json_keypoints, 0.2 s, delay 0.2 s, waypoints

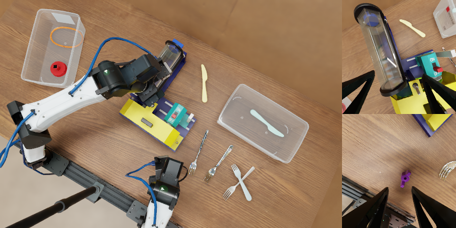R 155 -212 67, -3 6 -100, 62 -78 -6, 48. L 438 -15 199, 37 -18 -91, -46 -89 -1, 92. Camera 271 -180 959, 14 8 -99, 49 -87 0
{"right": {"points": [158.5, -219.1, 187.1, 133.5, -185.6, 69.6, 175.9, -238.9, 65.2]}, "left": {"points": [393.4, 6.4, 308.2, 412.2, -64.9, 198.2, 463.8, 34.5, 199.6]}}

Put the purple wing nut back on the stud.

{"right": {"points": [167.5, -218.7, 181.1, 148.2, -189.6, 61.2, 187.5, -246.8, 61.1]}, "left": {"points": [402.7, 15.9, 310.8, 439.9, -51.5, 202.7, 470.1, 57.5, 204.3]}}
